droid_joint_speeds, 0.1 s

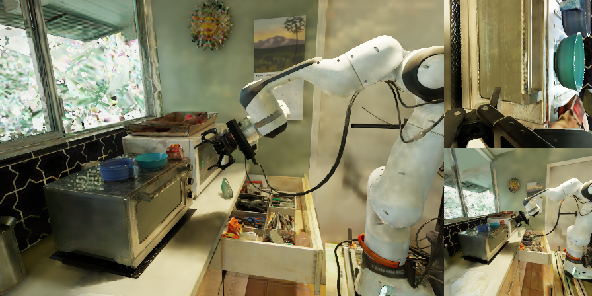R joints -5 -20 3 -140 87 157 3, 589 3 288, 79 36 -50, 53 0 85, 88. Camera 205 772 543, 35 -90 -24, -93 -36 -3

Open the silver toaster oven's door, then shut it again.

[-0.04, -0.01, 0.04, -0.01, -0.01, -0.02, 0.02, 0.00]
